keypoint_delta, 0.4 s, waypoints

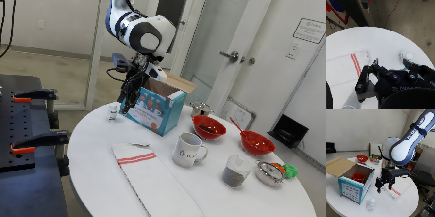R -57 370 717, -25 96 -8, -31 0 95, 84. Camera 474, 12 41 90, 96 -27 0

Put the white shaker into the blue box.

R483498518525504505506503498
